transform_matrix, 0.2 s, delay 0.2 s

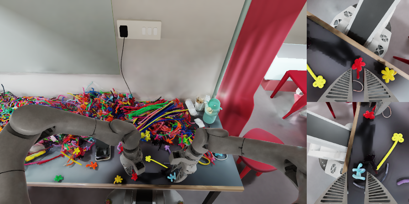R 413 -153 37, -5 27 -96, 98 19 0, 45. L 430 63 34, 0 0 -100, -54 84 0, 27. Camera -4 -22 962, 72 -1 -70, 2 -100 3
right matrix: -0.182 0.982 -0.054 0.413 0.944 0.190 0.270 -0.153 0.275 -0.002 -0.961 0.037; gripper: 0.045
left matrix: -0.841 -0.541 0.001 0.430 -0.541 0.841 0.004 0.063 -0.003 0.003 -1.000 0.034; gripper: 0.027

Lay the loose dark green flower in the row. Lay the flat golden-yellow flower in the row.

right matrix: -0.182 0.982 -0.047 0.418 0.944 0.188 0.269 -0.161 0.273 0.004 -0.962 0.096; gripper: 0.047
left matrix: -0.841 -0.541 0.006 0.429 -0.541 0.841 0.006 0.062 -0.008 0.002 -1.000 0.094; gripper: 0.046
